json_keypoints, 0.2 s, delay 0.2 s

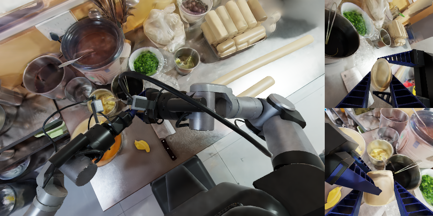R 412 -28 197, 53 59 -61, 81 -57 15, 58. L 411 -29 195, 39 -83 -41, -35 -54 77, 35. Camera 230 -40 772, 20 -12 -97, -51 -86 0
{"right": {"points": [347.7, -99.0, 269.8, 380.2, -5.9, 191.1, 443.1, -50.6, 202.8]}, "left": {"points": [364.7, 70.8, 243.2, 401.3, -43.5, 215.8, 420.6, -13.8, 173.4]}}

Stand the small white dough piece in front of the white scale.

{"right": {"points": [342.6, -104.7, 274.4, 369.6, -7.7, 194.8, 443.4, -60.1, 208.5]}, "left": {"points": [364.6, 70.7, 243.5, 401.5, -43.1, 215.3, 420.2, -14.5, 174.5]}}
